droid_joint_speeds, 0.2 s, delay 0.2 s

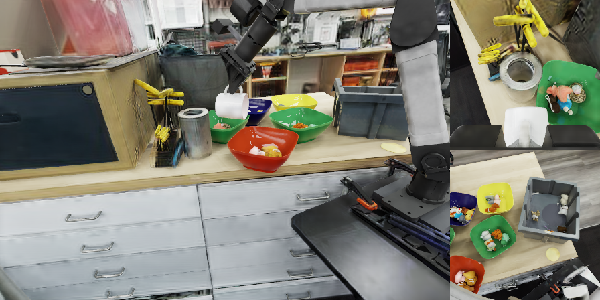R joints 33 112 113 -48 -7 -9, 410 281 232, 50 47 -73, 70 -71 2, 10. Camera -182 564 386, 82 -33 -48, -41 -91 -6

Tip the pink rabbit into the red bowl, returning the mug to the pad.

[-0.05, -0.13, -0.07, -0.42, 0.14, -0.28, 1.00]
